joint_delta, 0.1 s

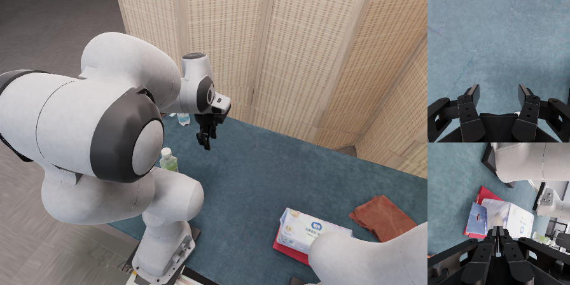R joints -26 0 -22 -143 16 95 49, 225 -394 185, -27 71 -64, -37 54 76, 1. L joints 9 -29 -4 -164 -15 130 55, 317 253 200, -5 -17 -98, -99 -10 7, 55. Camera -196 -14 892, 57 28 -77, 44 -90 0

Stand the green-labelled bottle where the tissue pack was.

R500500500501499500500499 L575434591458560466622510
